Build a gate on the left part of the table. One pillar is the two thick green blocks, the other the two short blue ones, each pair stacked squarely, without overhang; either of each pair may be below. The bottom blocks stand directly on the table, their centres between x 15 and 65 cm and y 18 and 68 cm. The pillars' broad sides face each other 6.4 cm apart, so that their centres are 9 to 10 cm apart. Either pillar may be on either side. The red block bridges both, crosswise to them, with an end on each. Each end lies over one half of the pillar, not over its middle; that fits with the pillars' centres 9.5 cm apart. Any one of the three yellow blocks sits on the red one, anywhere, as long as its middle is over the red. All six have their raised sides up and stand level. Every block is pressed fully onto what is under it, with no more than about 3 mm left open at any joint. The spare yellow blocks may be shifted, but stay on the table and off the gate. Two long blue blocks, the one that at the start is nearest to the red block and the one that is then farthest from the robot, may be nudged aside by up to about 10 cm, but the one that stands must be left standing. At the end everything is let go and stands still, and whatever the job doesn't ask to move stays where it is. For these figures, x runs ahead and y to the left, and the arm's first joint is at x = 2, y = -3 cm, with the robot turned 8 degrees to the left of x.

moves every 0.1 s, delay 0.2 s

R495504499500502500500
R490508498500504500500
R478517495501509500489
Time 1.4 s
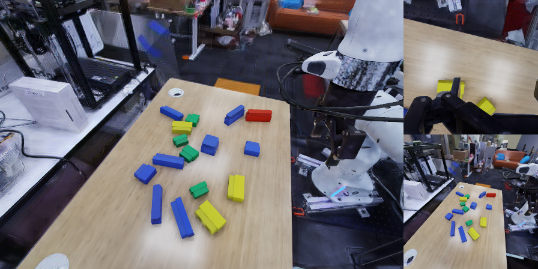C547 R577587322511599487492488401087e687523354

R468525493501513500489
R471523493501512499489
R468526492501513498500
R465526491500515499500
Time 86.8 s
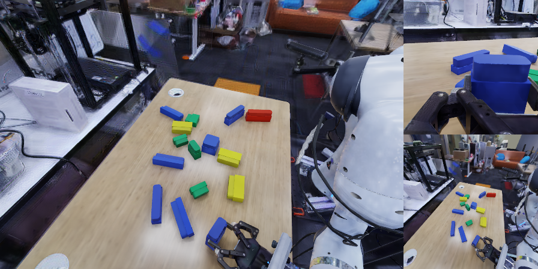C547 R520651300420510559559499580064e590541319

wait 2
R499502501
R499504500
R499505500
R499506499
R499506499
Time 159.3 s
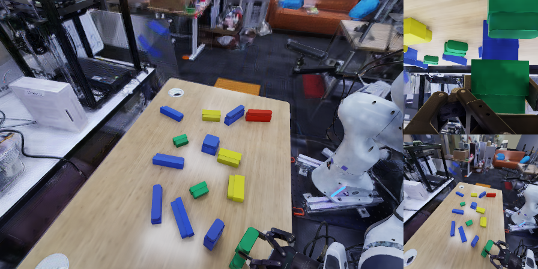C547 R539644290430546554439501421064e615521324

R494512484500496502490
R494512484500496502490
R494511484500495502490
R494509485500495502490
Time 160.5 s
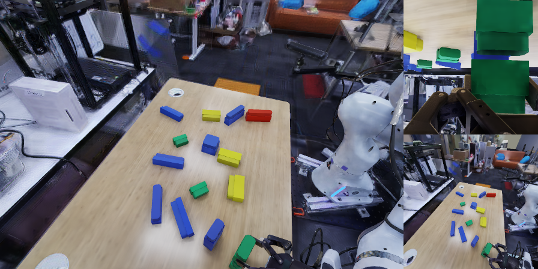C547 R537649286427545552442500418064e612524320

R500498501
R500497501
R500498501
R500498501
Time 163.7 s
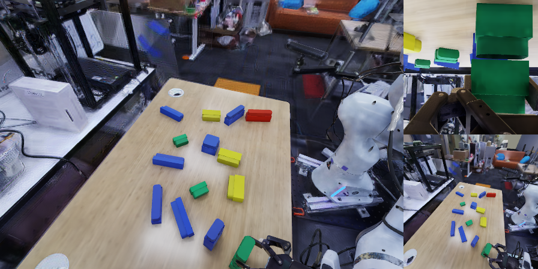C547 R537649286426544552443500418064e611525319

R498519496
R498519496
R498519495
R498519495
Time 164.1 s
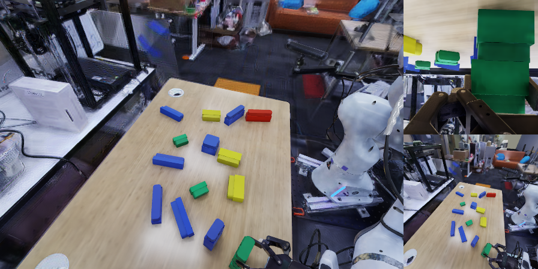C547 R538651287426544552443500418064e611526318

R498521495
R499522496e493513485
R499524496e493513484
R500523496
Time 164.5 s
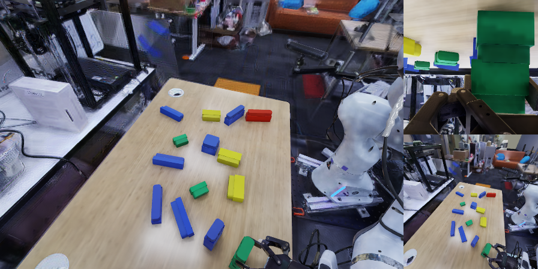C547 R537652287426543551443500418064e611526318

R500523495
R500523496
R500523496499501498490
R500523496499501498490
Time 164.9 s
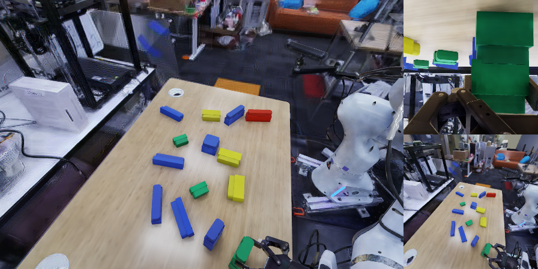C547 R537652287425542551444500417064e611526317

R500523496499501498490
R500523496499501497490
R500522497499501497490
R500521498499501497490
R499516498
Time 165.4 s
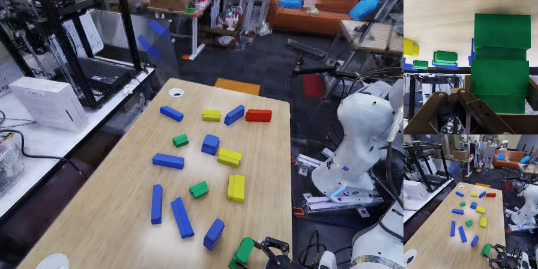C547 R538653286425543550444500417064e611527316

R498507496
R500507497
R500507497
R501507497
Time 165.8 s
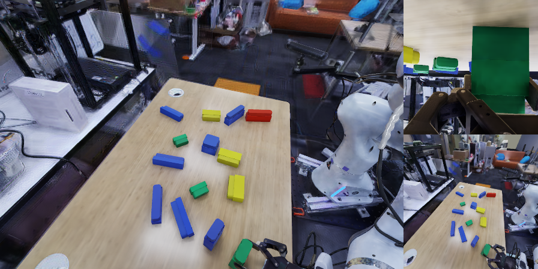C547 R537656286426543551443500418064e610528315

R500503499
R500500500500500500490
R500500500500500500524
R500500500500500500524
R500500500500500500524
R500499500500500500519
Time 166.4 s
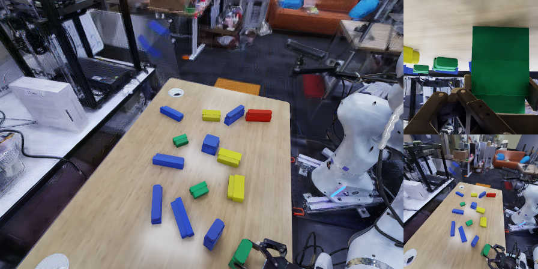C547 R537656286426543551443500418068e609529315

R499495499500500500507
R499492497
R499492498
R500493499
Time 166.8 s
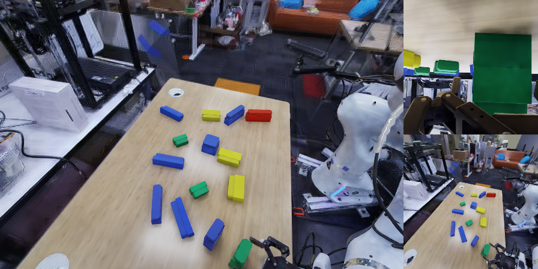C547 R537657287426544551443500418087e609529314

R501494501
R502494502
R502494502
R502495502
R504495501
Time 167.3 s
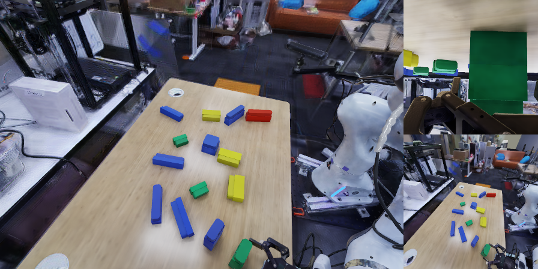C547 R537657286426544551443499418087e609529314

R507495500
R512493497
R516490495
R520481494
